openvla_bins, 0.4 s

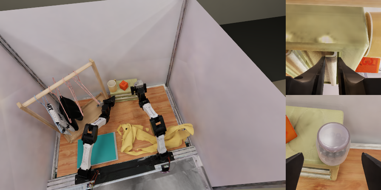R -49 -70 1370, -24 -70 67, 97 -22 12, 87. L -289 22 1437, 1 -79 61, 1 -61 -79, 16. Camera 1334, 0 -56 -83

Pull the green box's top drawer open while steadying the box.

124 121 148 118 130 128 254 129 128 128 130 128 128 0
